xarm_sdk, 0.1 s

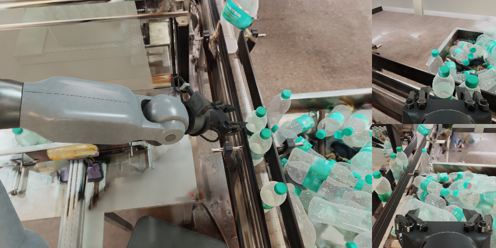R 300 -566 407, 69 41 -60, 51 -86 -1, 89. L 529 -94 371, 61 -55 -58, -68 -74 -1, 53. Camera 134 -59 984, 46 15 -87, 31 -95 0
right.set_servo_cartesian([299.7, -566.5, 407.2, -179.4, -53.3, 29.9])
right.set_gripper_position(850)
left.set_servo_cartesian([528.6, -94.2, 371.2, -179.2, -54.8, -43.1])
left.set_gripper_position(507)

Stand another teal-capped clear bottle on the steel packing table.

left.set_servo_cartesian([530.9, -108.9, 375.2, -179.9, -55.0, -43.4])
left.set_gripper_position(514)
